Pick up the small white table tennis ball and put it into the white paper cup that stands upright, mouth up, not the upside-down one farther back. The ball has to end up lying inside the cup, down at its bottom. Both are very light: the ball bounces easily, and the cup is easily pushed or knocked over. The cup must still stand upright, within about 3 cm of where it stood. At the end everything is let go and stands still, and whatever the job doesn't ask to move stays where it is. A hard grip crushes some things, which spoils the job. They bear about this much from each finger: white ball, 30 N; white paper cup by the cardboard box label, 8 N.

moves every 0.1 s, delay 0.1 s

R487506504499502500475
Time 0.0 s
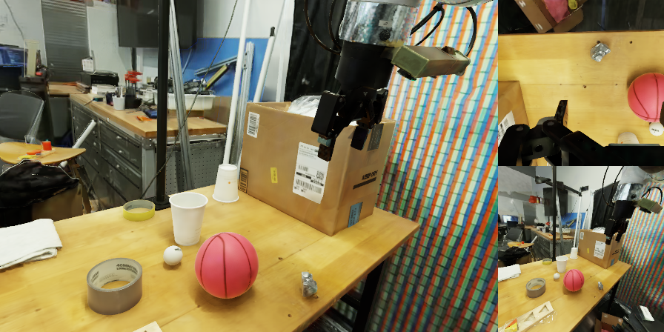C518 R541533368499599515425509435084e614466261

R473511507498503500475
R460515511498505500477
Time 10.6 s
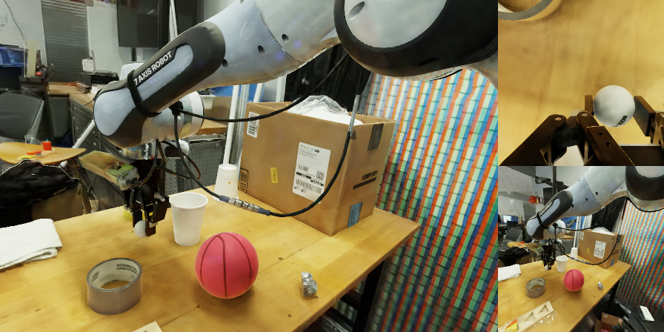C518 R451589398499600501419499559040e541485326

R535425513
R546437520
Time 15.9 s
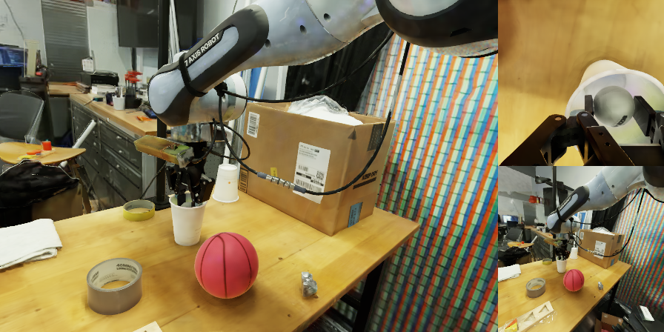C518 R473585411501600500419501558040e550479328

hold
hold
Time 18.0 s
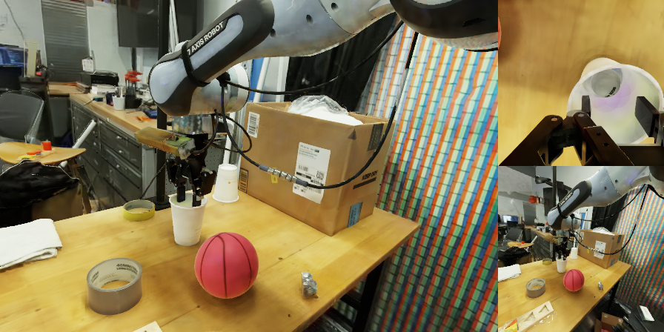C518 R473578411500600501419499558045e552477326

R500417501
R499441502
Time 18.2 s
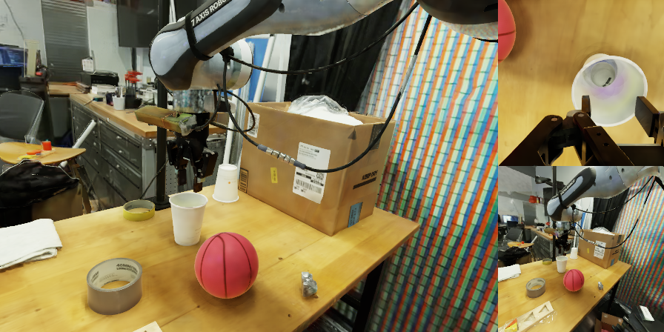C518 R473566410499600500419499558045e555474324

R498468503
R498492504
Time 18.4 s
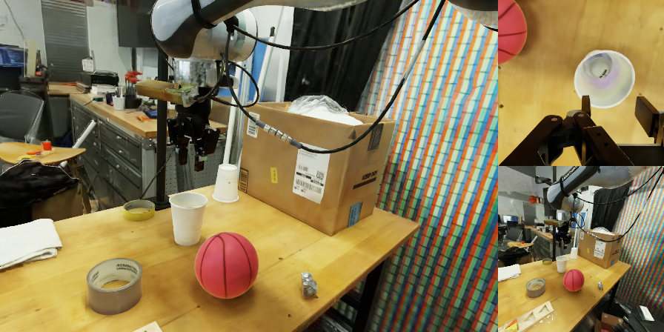C518 R473555410499600501419498558045e556472322

R498504504
R497506505
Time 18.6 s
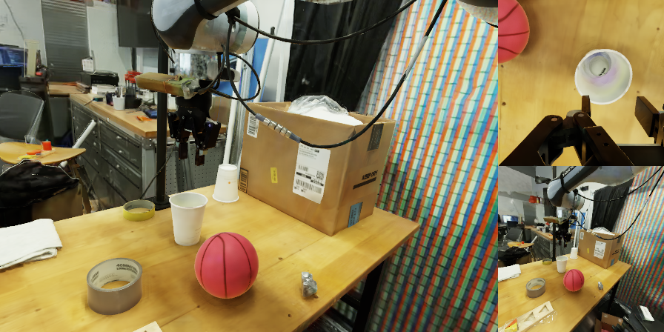C518 R473553410499600501419499558045e557472322

R497504505
R497501506
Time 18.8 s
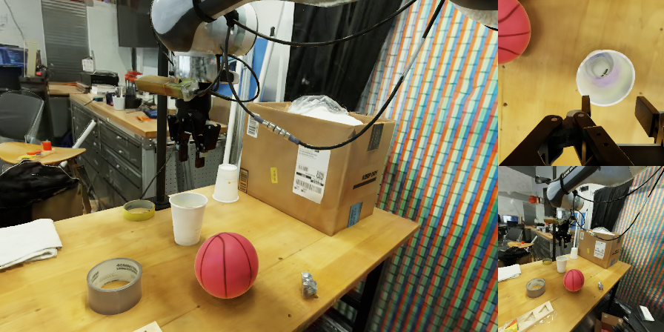C518 R473554410500600500419500558045e556473323

R498499504
R499497503
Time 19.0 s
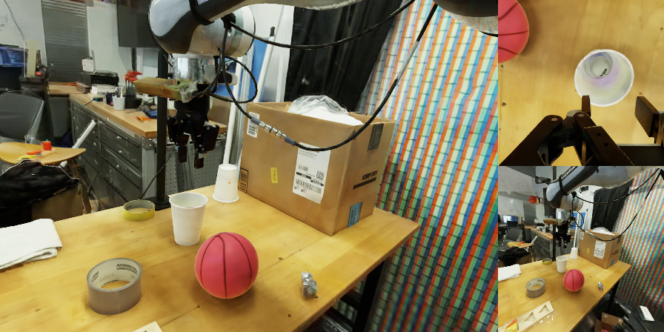C518 R473555410500600500419500558045e555474323

R500497501
R501498500
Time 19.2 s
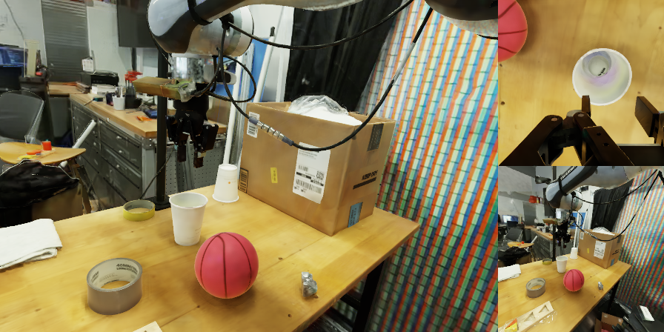C518 R472555411501600500419501558045e555474324

hold
hold
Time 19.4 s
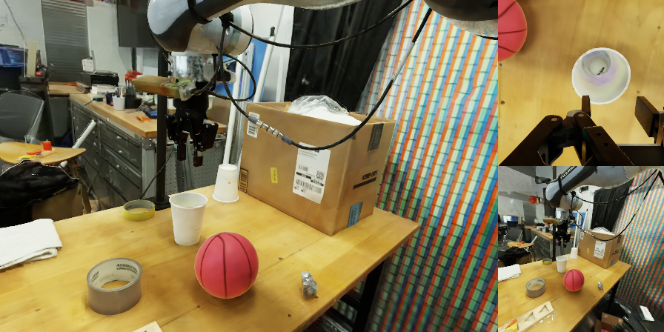C518 R472554411501600500419500558045e555474324

hold
hold
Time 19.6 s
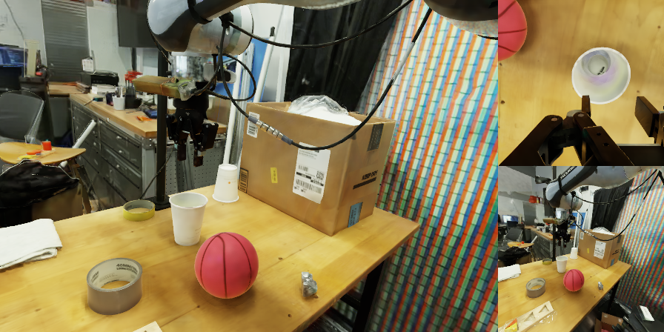C518 R472554411501600500419501558045e555474324

hold
hold
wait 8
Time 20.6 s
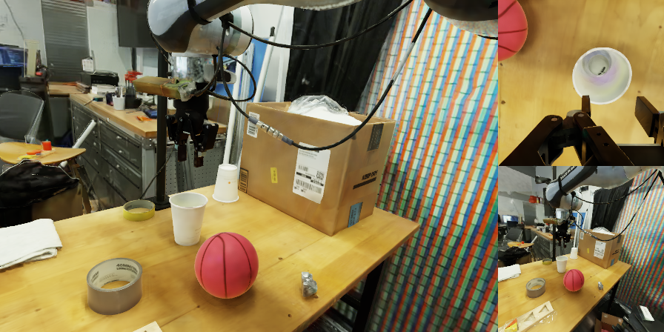C518 R473555411501600500419501558045e555474324

hold
hold
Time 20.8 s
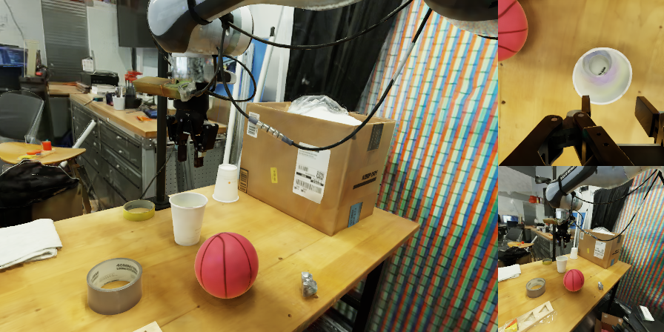C518 R473555411501600500419501558045e555474324

hold
hold
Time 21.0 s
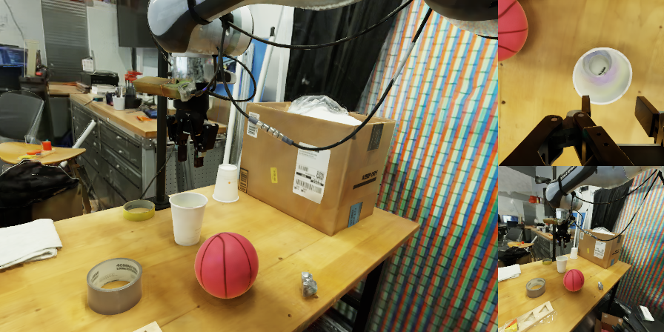C518 R473555411501600500419501558045e555474324

done
